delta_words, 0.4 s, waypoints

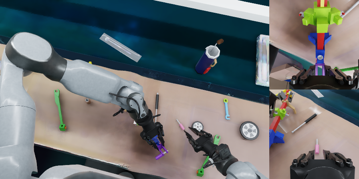R 233 1023 126, -41 70 58, 82 1 57, 26. L 106 977 50, 40 71 -58, 83 -1 56, 24. Camera 1060, 0 96 29, 100 0 0

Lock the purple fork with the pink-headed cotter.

R left 17 down 22 away 16 tipnear 1 cw 1 open 1 L right 0 tipaway 0 close 11
